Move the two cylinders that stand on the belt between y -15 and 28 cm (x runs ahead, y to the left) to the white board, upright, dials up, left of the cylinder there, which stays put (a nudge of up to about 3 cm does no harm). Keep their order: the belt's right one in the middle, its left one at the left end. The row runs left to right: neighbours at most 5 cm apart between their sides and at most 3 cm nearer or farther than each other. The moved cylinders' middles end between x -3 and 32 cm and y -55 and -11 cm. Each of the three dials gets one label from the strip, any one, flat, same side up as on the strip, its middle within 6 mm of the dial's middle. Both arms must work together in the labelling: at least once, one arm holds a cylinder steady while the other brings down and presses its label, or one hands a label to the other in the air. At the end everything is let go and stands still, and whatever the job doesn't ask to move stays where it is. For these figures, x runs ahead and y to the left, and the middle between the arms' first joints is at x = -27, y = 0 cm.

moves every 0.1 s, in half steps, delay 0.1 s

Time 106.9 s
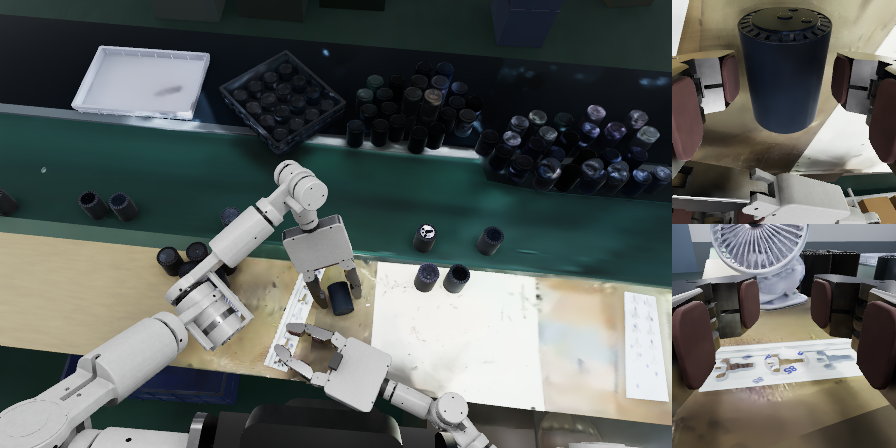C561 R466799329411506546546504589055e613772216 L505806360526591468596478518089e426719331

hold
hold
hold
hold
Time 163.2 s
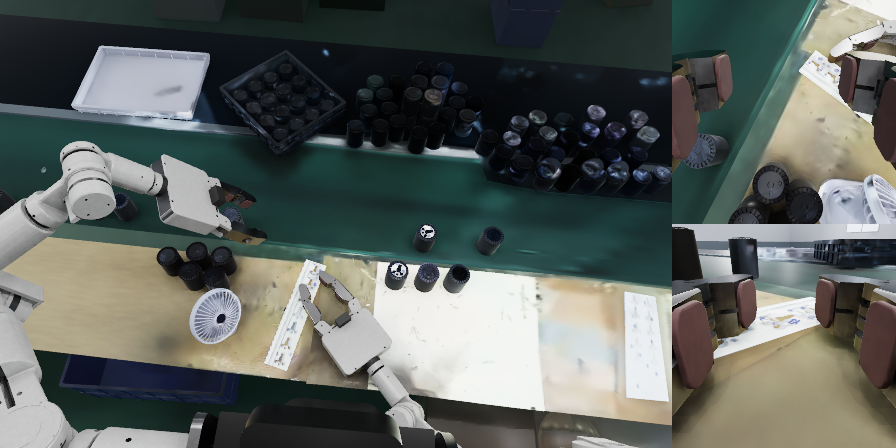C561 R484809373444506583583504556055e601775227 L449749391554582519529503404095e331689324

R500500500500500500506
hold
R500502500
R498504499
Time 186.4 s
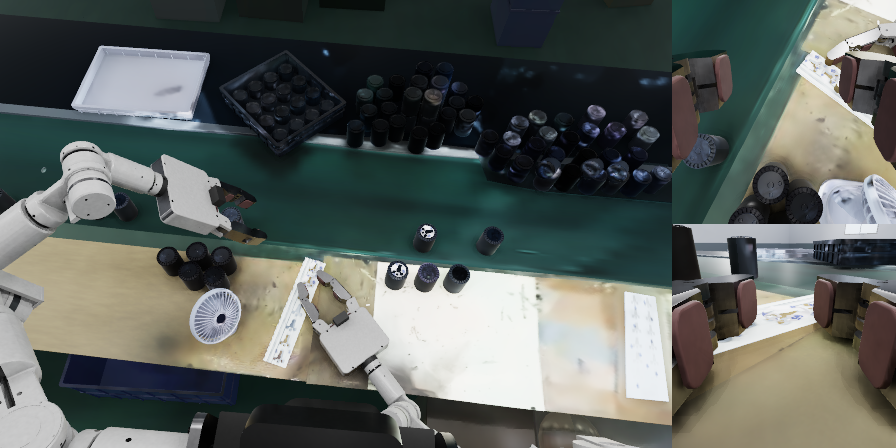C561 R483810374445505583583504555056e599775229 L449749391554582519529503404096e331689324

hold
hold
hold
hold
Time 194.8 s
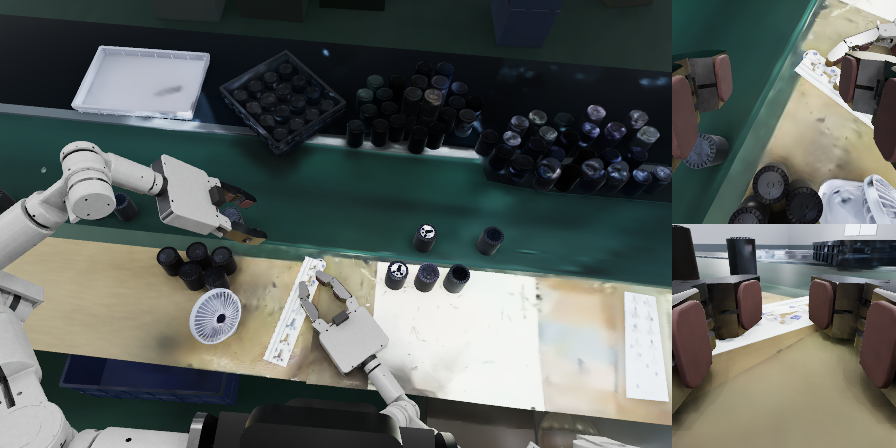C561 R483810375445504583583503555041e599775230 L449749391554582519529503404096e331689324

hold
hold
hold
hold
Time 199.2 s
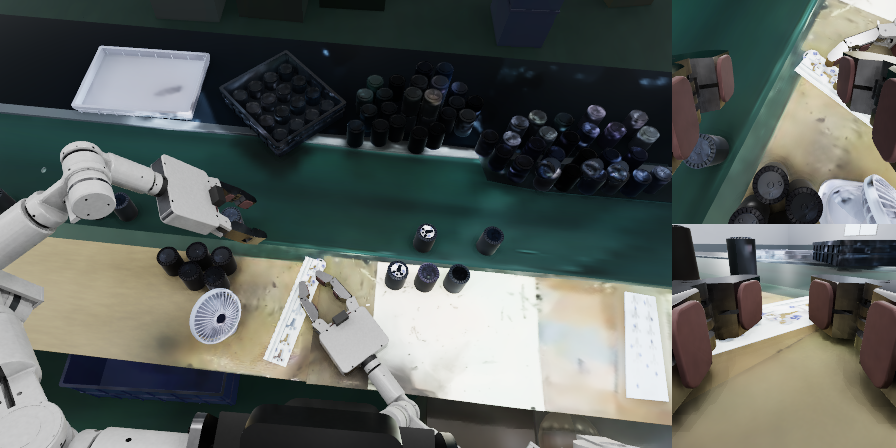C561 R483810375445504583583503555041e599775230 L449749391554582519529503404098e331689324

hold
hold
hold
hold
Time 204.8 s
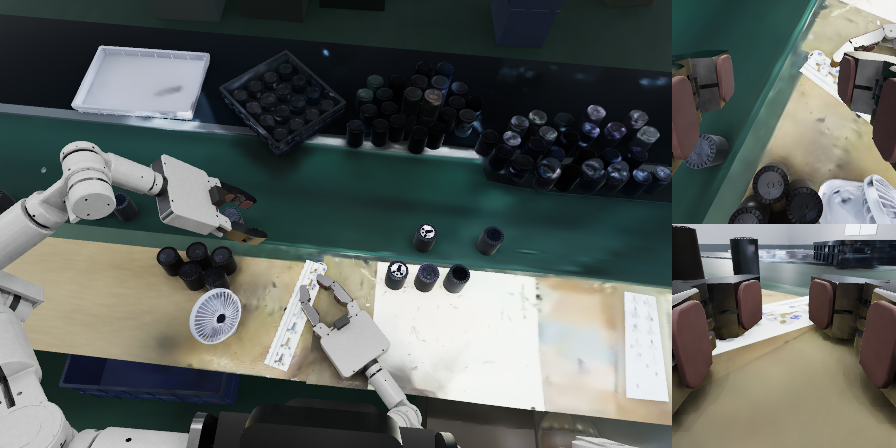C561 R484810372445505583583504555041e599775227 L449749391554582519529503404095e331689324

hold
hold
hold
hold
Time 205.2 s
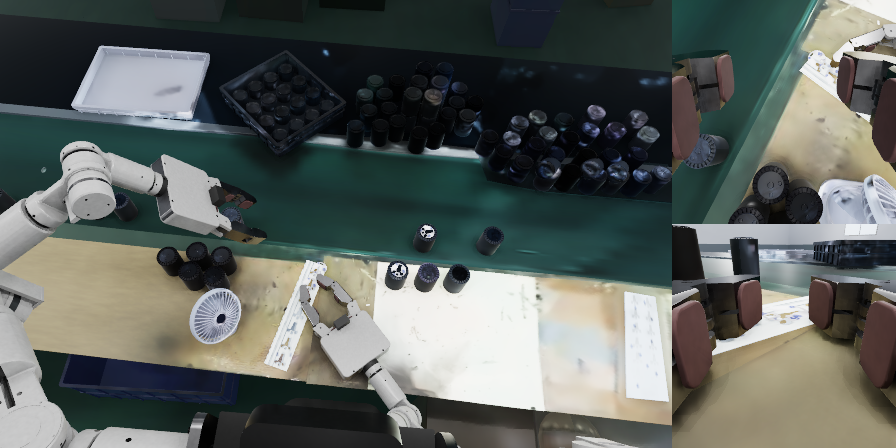C561 R484810372445505583583504555041e599775227 L449749391554582519529503404098e331689324

hold
hold
hold
hold
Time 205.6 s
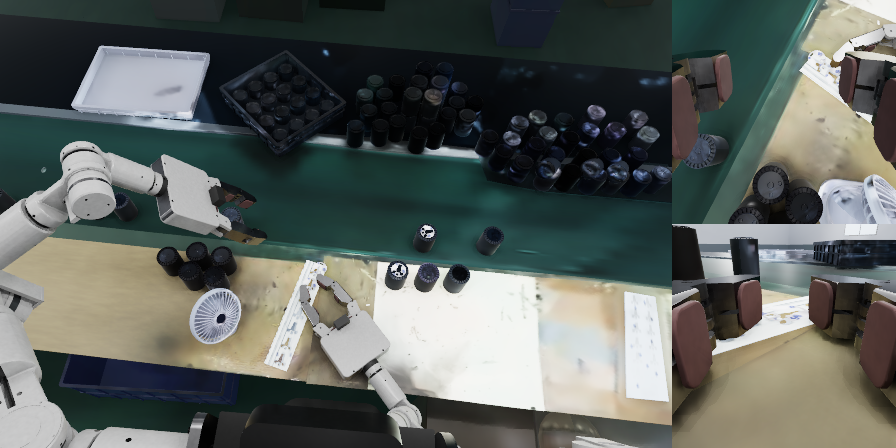C561 R484810372445505583583504555041e599775227 L449749391554582519529503404095e331689324

hold
hold
hold
hold
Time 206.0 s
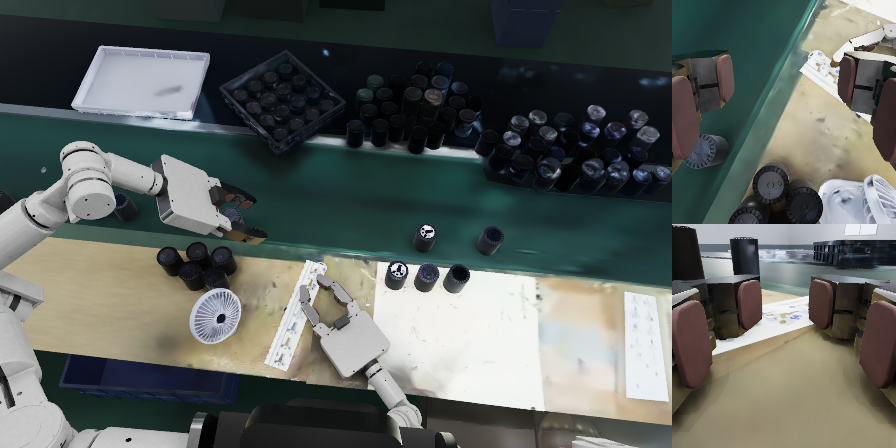C561 R484810372445505583583504555041e599775227 L449749391554582519529503404095e331689324

hold
hold
hold
hold
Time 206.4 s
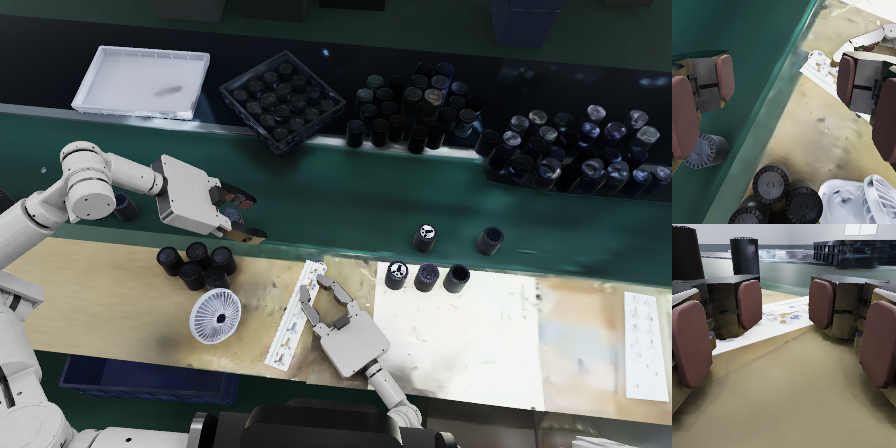C561 R484810372445505583583504555041e599775227 L449749391554582519529503404098e331689324

hold
hold
hold
hold
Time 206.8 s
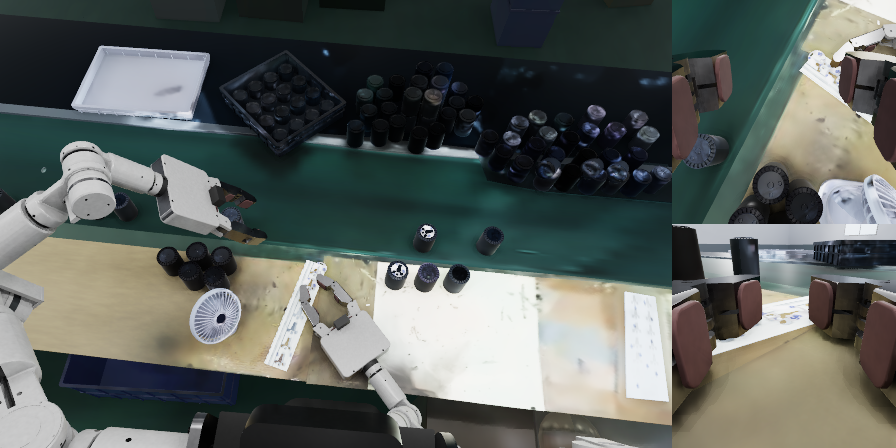C561 R484810372445505583583504555041e599775227 L449749391554582519529503404096e331689324

hold
hold
hold
hold
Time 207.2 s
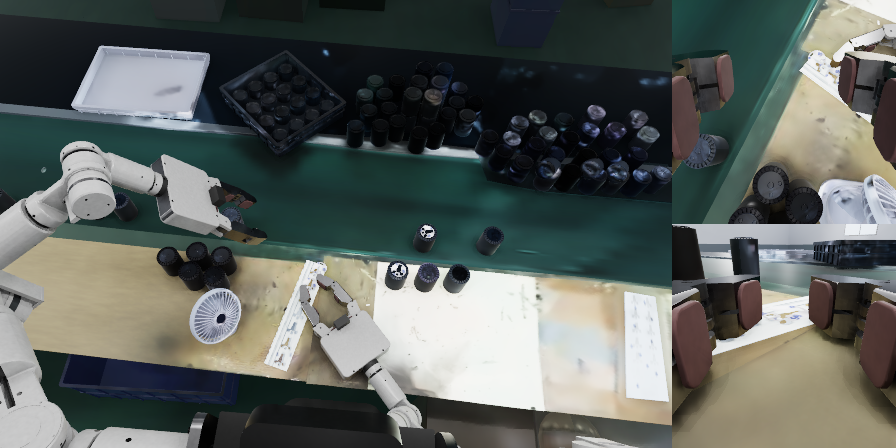C561 R484810372445505583583504555041e599775227 L449749391554582519529503404094e331689324

hold
hold
hold
hold
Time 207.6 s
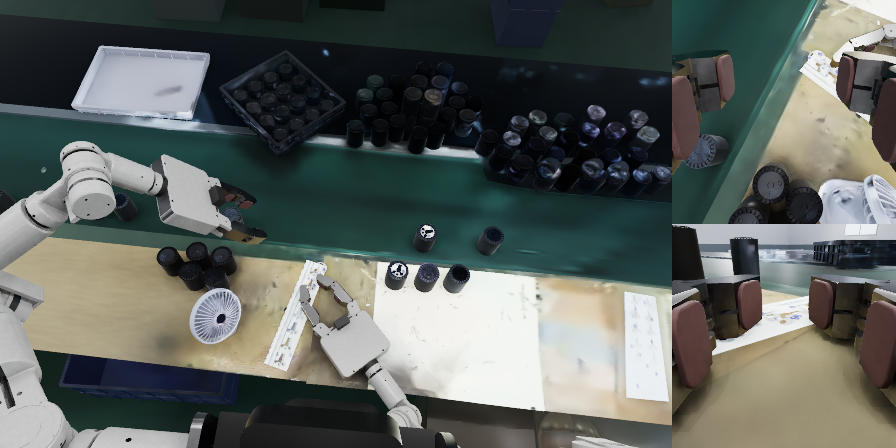C561 R484810372445505583583504555041e599775227 L449749391554582519529503404098e331689324

hold
hold
hold
hold
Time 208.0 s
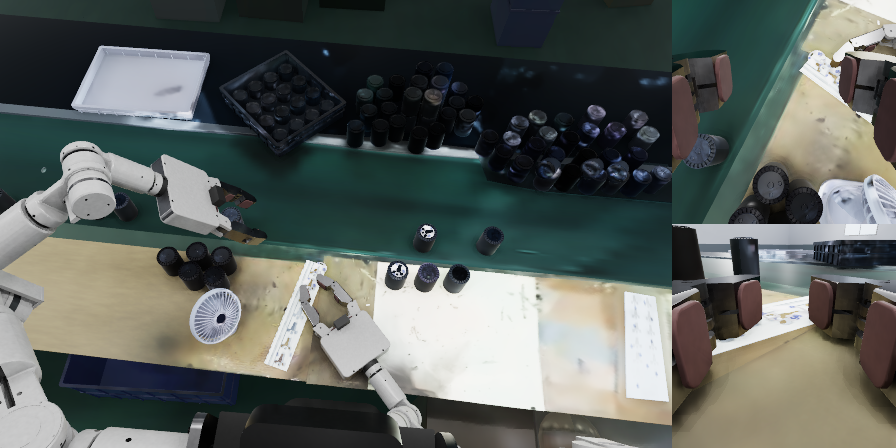C561 R484810372445505583583504555041e599775227 L449749391554582519529503404096e331689324

hold
hold
hold
hold
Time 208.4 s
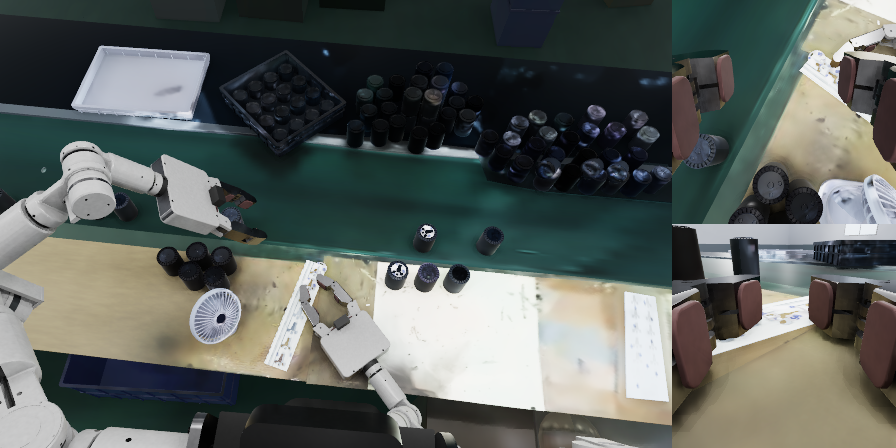C561 R484810372445505583583504555041e599775227 L449749391554582519529503404094e331689324

hold
hold
hold
hold
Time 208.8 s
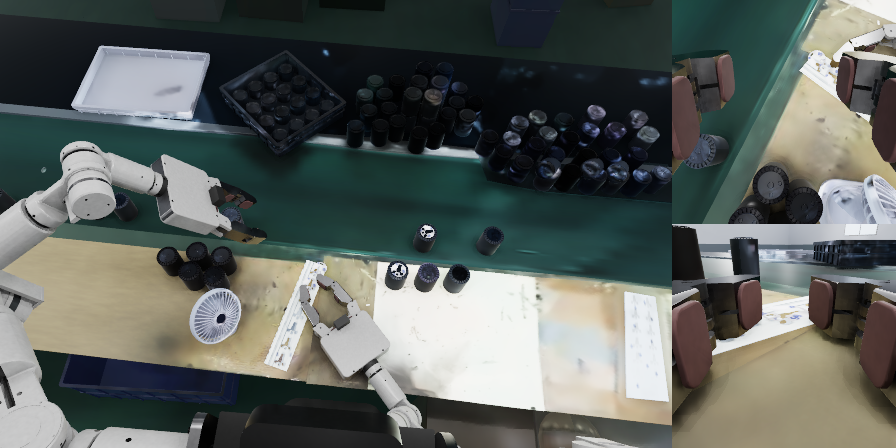C561 R484810372445505583583504555041e599775227 L449749391554582519529503404098e331689324

hold
hold
hold
hold
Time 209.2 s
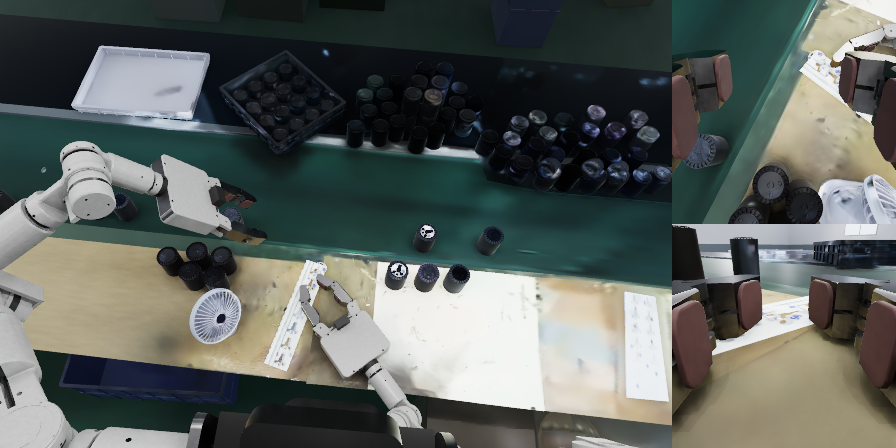C561 R484810372445505583583504555041e599775227 L449749391554582519529503404096e331689324

hold
hold
hold
hold
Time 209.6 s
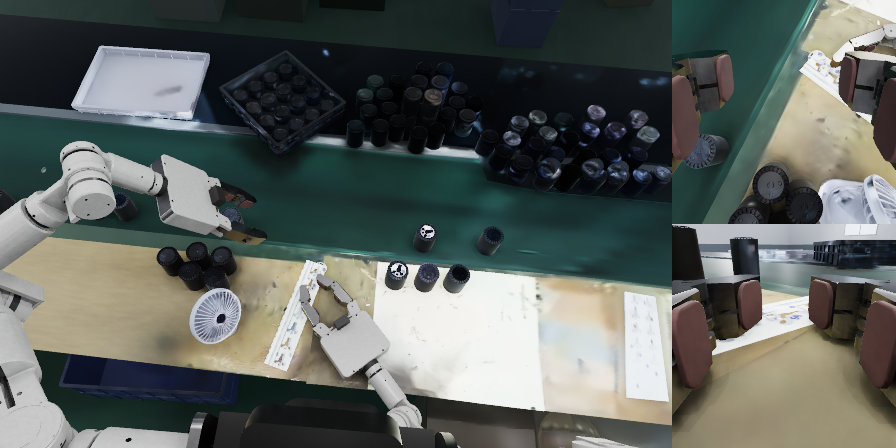C561 R484810372445505583583504555041e599775227 L449749391554582519529503404094e331689324

hold
hold
hold
hold
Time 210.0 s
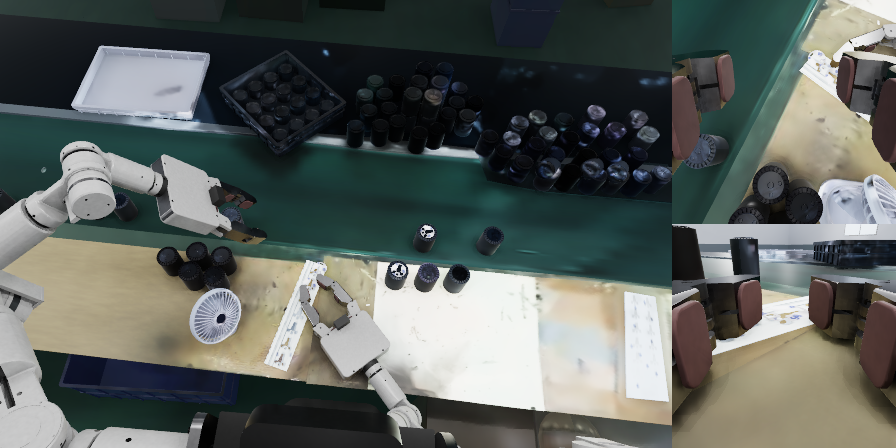C561 R484810372445505583583504555041e599775227 L449749391554582519529503404098e331689324

hold
hold
hold
hold
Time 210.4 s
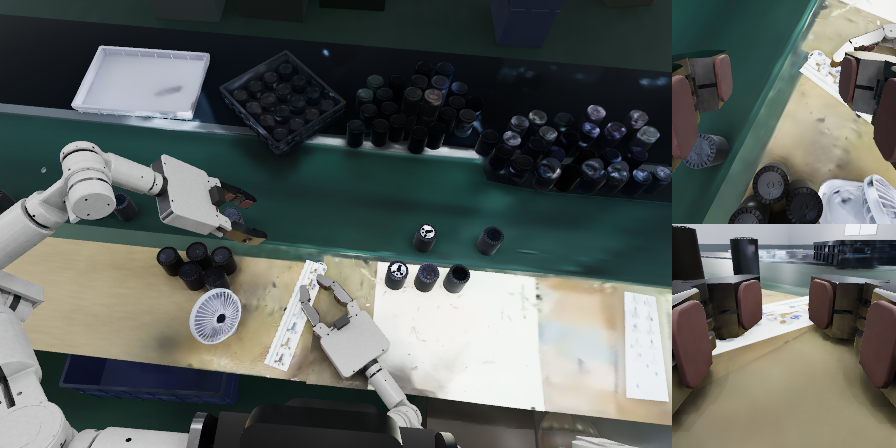C561 R484810372445505583583504555041e599775227 L449749391554582519529503404097e331689324

hold
hold
hold
hold
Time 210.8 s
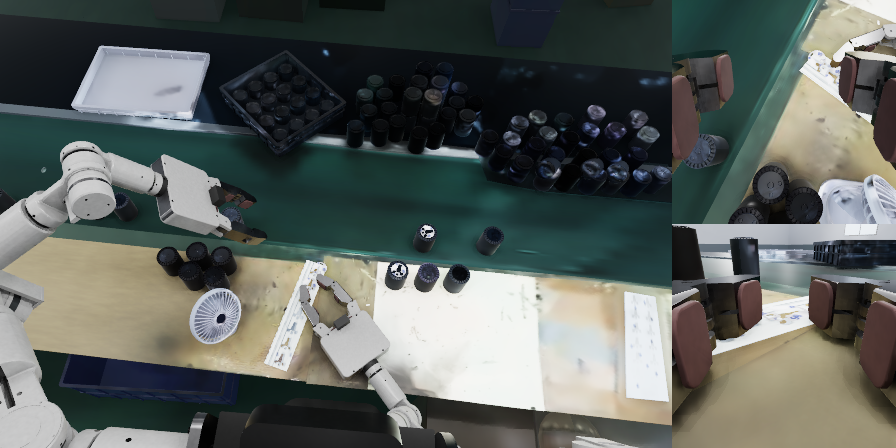C561 R484810372445505583583504555041e599775227 L449749391554582519529503404094e331689324

hold
hold
hold
hold
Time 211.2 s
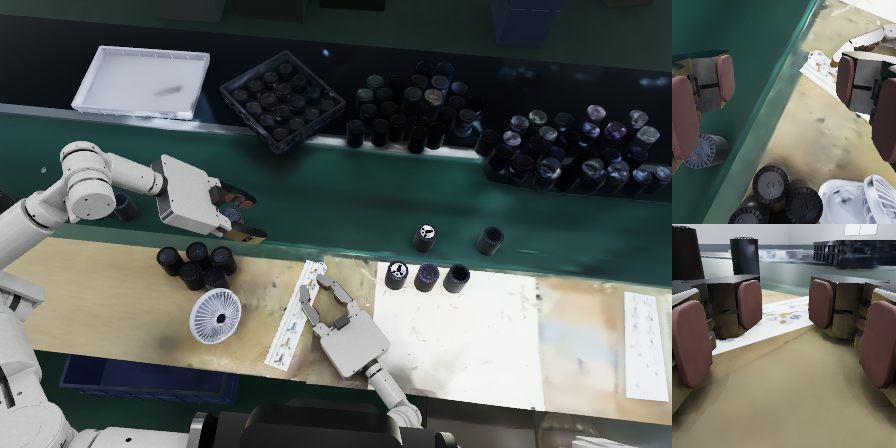C561 R484810372445505583583504555041e599775227 L449749391554582519529503404098e331689324

hold
hold
hold
hold
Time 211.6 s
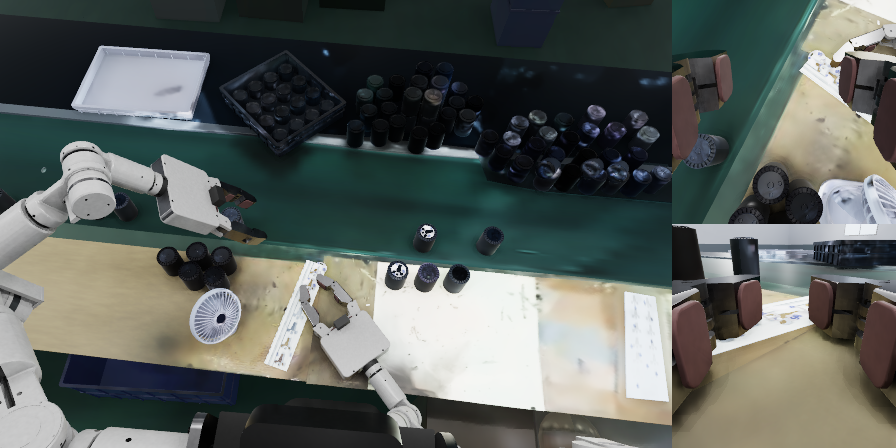C561 R484810372445505583583504555041e599775227 L449749391554582519529503404097e331689324

hold
hold
hold
R500494500500500500518
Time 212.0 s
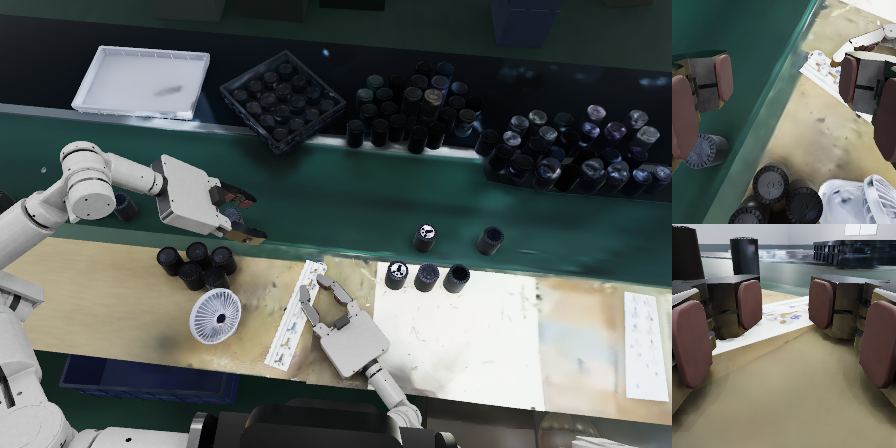C561 R484810372445505583583504555041e599775226 L449749391554582519529503404094e331689324

R500490500500500500518
R501490498498500499506
R500488500
R501492503
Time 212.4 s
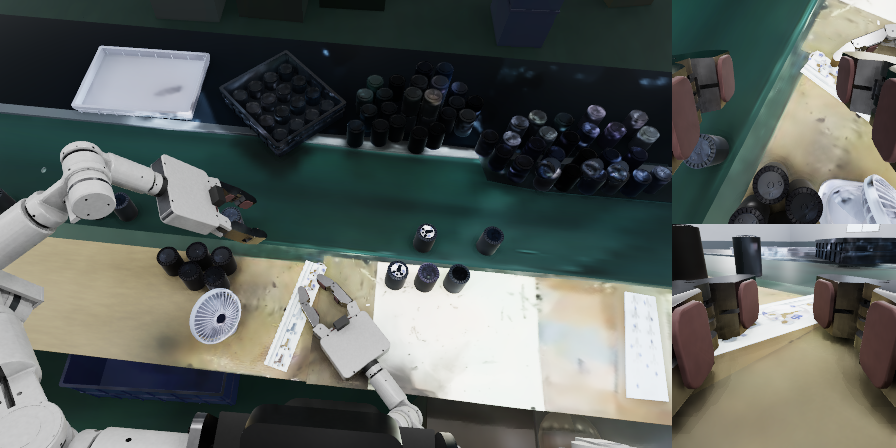C561 R483810371444506583583504556056e598775224 L449749391554582519529503404097e331689324

R498498503
R498500503
R497498505
R497498505499500502507
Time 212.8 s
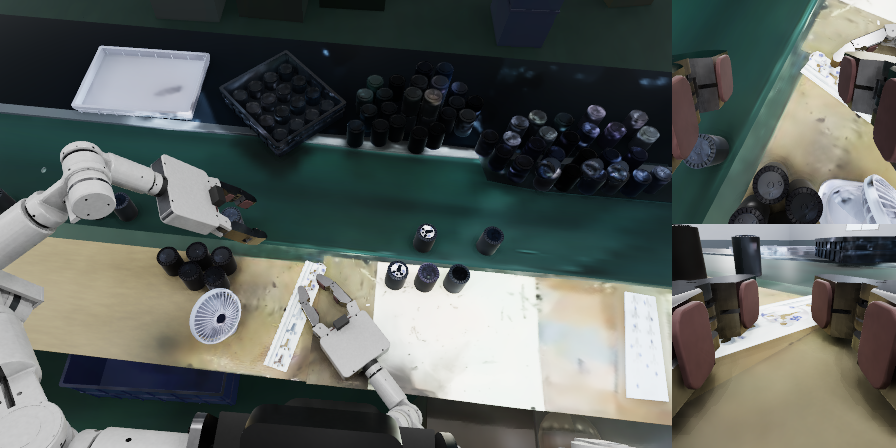C561 R483810371444506583583504556058e597775224 L449749391554582519529503404097e331689324

R497498505
hold
R500498500500500500505
hold
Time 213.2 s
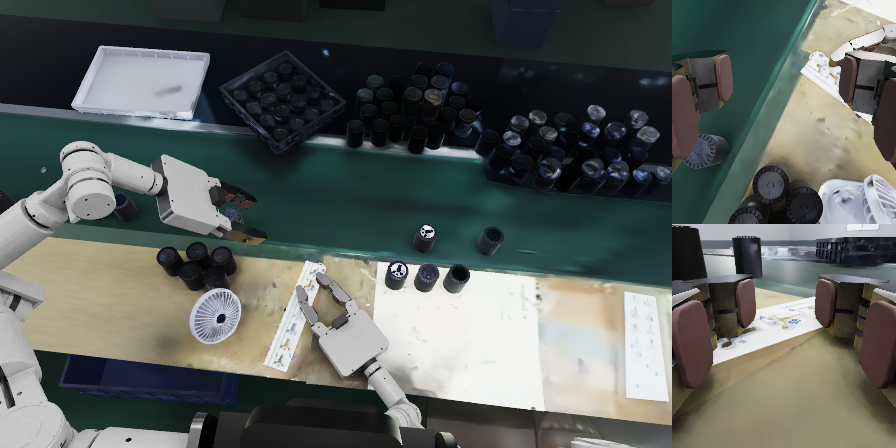C561 R482809372444506583583504556058e597775224 L449749391554582519529503404094e331689324

hold
hold
R500500500500500500505
hold
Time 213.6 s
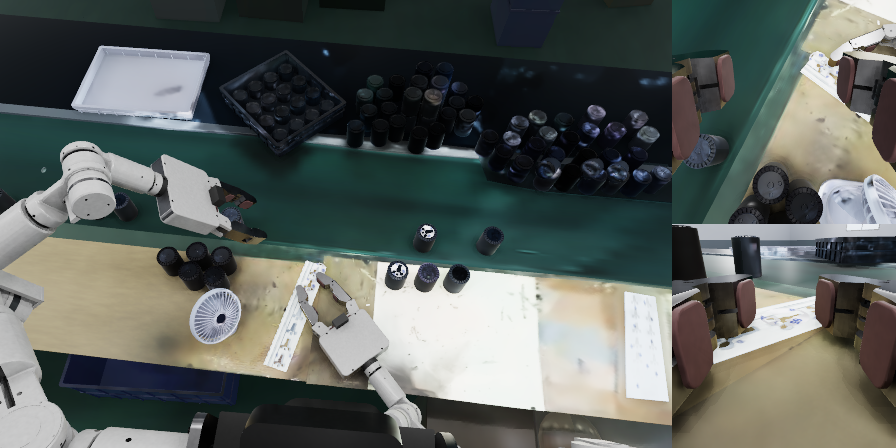C561 R483809372444506583583504556055e597775224 L449749391554582519529503404097e331689324

hold
R500500500500500500506
hold
hold
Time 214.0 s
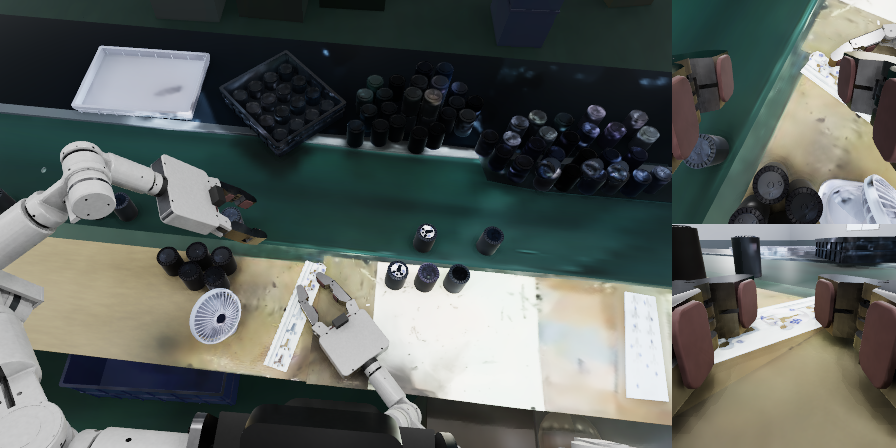C561 R483809372444506583583504556051e597775224 L449749391554582519529503404098e331689324

R500500500500500500506
hold
hold
hold
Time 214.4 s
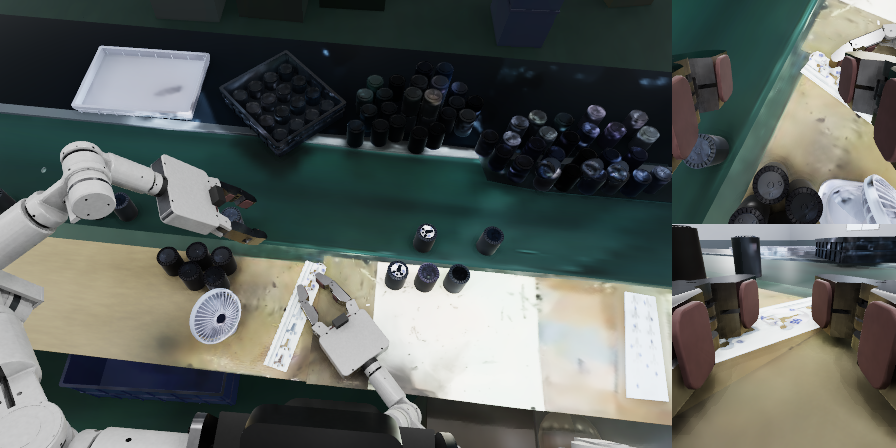C561 R483809372444506583583504556056e597775224 L449749391554582519529503404095e331689324

hold
hold
hold
R498500499500500500506
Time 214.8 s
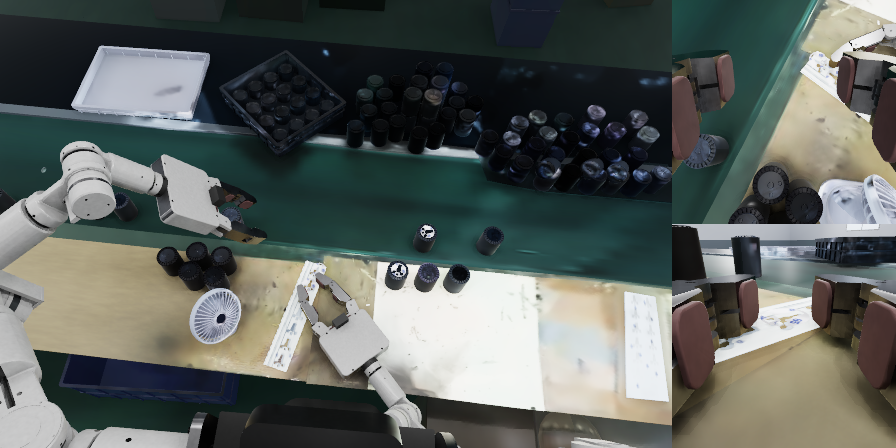C561 R483809372444506583583504556059e597775224 L449749391554582519529503404096e331689324

hold
hold
R500500500500500500507
hold
